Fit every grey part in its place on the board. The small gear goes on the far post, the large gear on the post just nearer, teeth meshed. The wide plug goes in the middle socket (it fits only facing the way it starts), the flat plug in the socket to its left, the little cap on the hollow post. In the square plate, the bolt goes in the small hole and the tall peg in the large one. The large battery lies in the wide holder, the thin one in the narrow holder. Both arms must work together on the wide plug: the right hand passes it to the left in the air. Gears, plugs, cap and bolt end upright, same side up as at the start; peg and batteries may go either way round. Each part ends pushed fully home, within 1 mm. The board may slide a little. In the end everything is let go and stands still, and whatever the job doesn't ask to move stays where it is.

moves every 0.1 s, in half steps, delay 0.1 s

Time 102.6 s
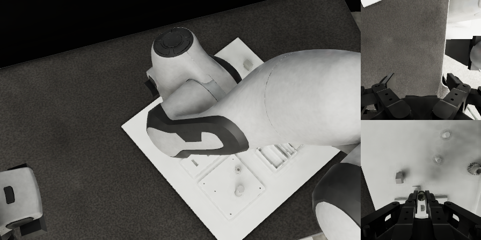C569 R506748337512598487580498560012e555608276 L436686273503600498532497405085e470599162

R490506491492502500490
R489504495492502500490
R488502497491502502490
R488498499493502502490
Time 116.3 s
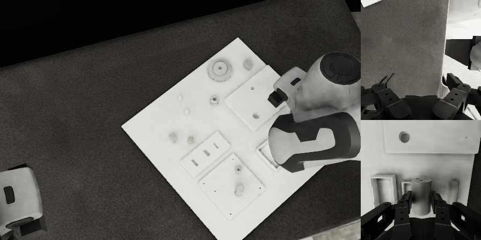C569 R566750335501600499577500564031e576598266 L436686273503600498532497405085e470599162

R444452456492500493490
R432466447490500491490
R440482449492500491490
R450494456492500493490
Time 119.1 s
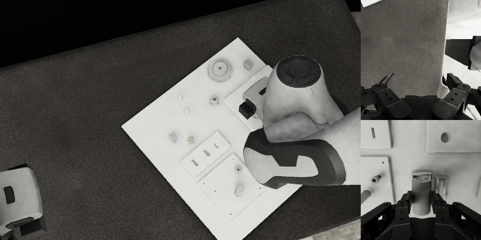C569 R552747325507599491578500563031e572596260 L436686273503600498532497405085e470599162

R502518499
R499518502
R496516505
R495514509
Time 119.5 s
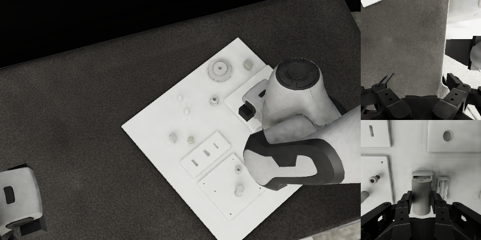C569 R552749324507599491577500563031e572597262 L436686273503600498532497405085e470599162

R494512513
R492510512
R492510512
R493510510502500501490
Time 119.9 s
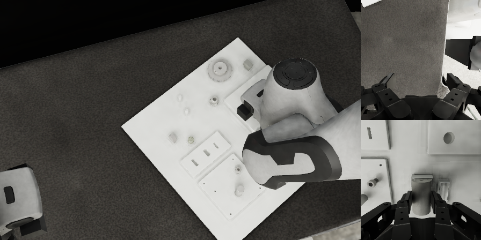C569 R552750325507599491577500563031e572598263 L436686273503600498532497405085e470599162

R492510512505500504490
R493510510508500507490
R494512507514500510490
R496512505517500513490
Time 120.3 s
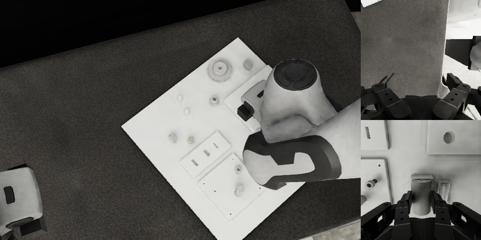C569 R552752325506599492578500563031e572598264 L436686273503600498532497405085e470599162

R497510503518498516490
R497506503515498513490
R497506503510500509490
R495504503507500506490
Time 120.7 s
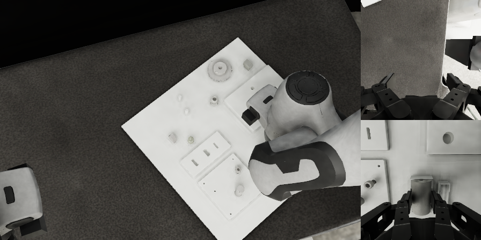C569 R552752325502600498577500563031e573598264 L436686273503600498532497405085e470599162

R495504503505500506490
R495504503
R495504503
R495504503
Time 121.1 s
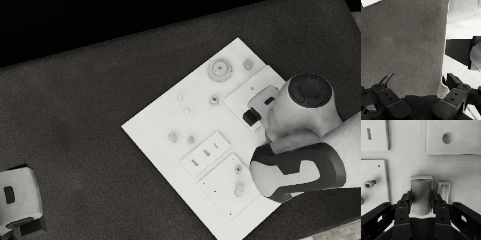C569 R552752325501600499578500563031e573598264 L436686273503600498532497405085e470599162

R495504503
R498502501501500502514
R501502498500500500514
R501500498500500500514
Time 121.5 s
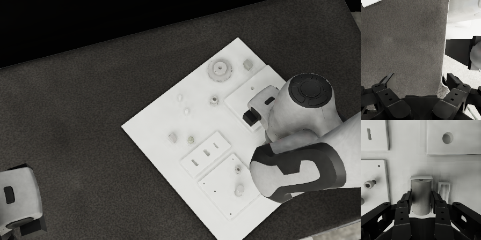C569 R552752325501600499578500563038e573598264 L436686273503600498532497405085e470599162

R501498498500500500508
R501484496
R501472496501500502500
R501464496
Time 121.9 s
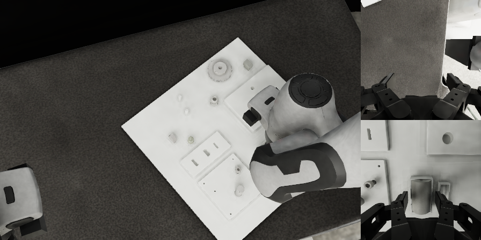C569 R552752325501600499578500563045e573597263 L436686273503600498532497405085e470599162

R504458495
R507462492
R508466488
R508476486498498499460
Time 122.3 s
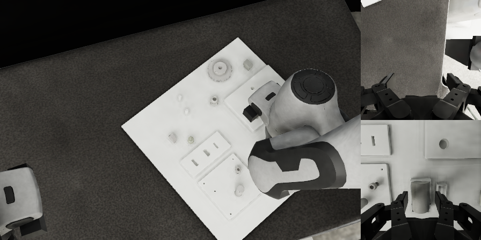C569 R551748327500600501578500562045e573596261 L436686273503600498532497405085e470599162

R507484483498498499460
R508490481498498499461
R508494481498498499471
R508502481498498499481
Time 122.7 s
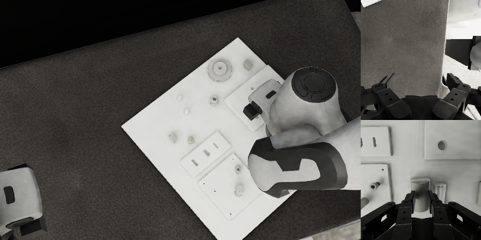C569 R551748327500600501578500562012e573596260 L436686273503600498532497405085e470599162

R508508481498498499491
R507514483
R506518485
R506518487
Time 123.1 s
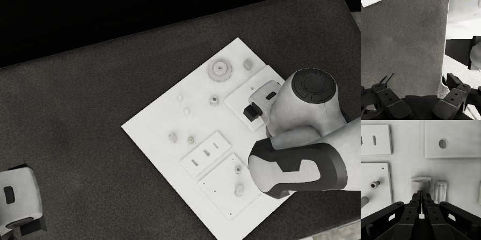C569 R551748326500600500578500563003e573596260 L436686273503600498532497405085e470599162

R506518487
R506518487
R506518487
R506518487
R506518487
R506518487
R506518487
R506500487
R506484487
R520476497498500499514
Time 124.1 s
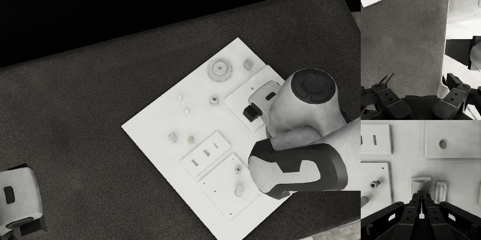C569 R551748326500600500578500563003e573596259 L436686273503600498532497405085e470599162

R533470508498498499505
R565468534498498499512
R589472558
R606482573498498501518
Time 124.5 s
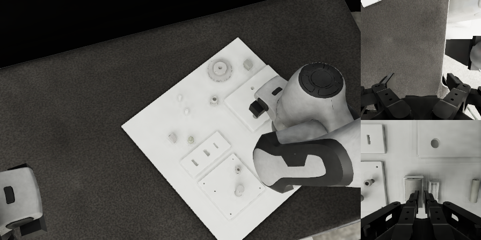C569 R558746331500600501578499563018e575596259 L436686273503600498532497405085e470599162

R609492576498498501510
R591508567498496501508
R569520554496496501500
R545528538493496502500
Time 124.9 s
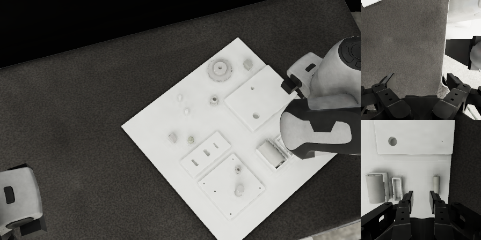C569 R574744342501600502578498563028e579597263 L436686273503600498532497405085e470599162

R531530528493496502500
R518530518496496501500
R510528509
R505518504
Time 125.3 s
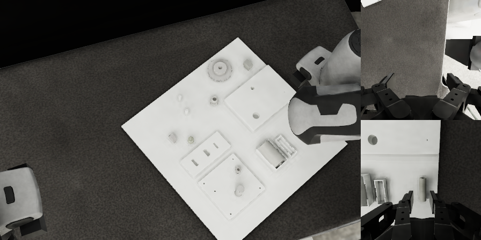C569 R577748345500600500578500563028e580600268 L436686273503600498532497405085e470599162

R505510504
R505504504
R505500504
R505500504
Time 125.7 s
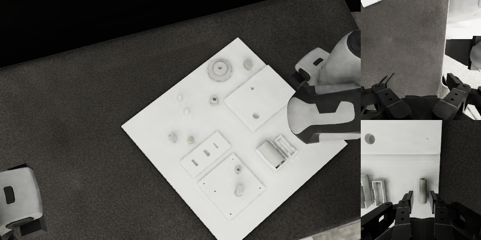C569 R577750345500600500578500563028e581600270 L436686273503600498532497405085e470599162

R505500504
R504500501
hold
hold
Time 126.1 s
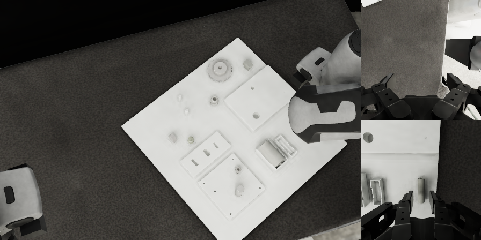C569 R578749345500600500577500564028e581600270 L436686273503600498532497405085e470599162

hold
hold
hold
hold
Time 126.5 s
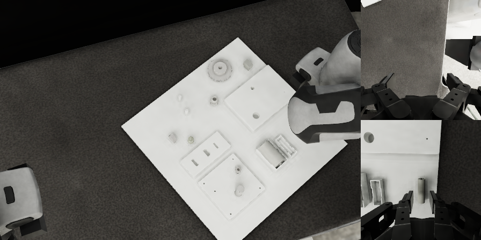C569 R577750345500600500576500565028e580601271 L436686273503600498532497405085e470599162

hold
R500516500
R498530499
R498536499
R498538499
R499526502
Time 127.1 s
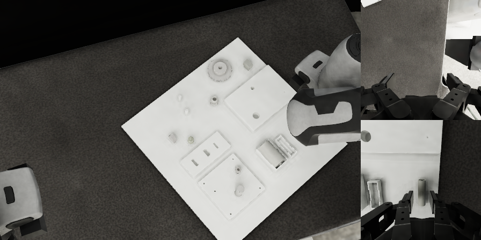C569 R577754345500600500577500564028e580602273 L436686273503600498532497405085e470599162

R499514504
R500504506
R500498506
R501496504
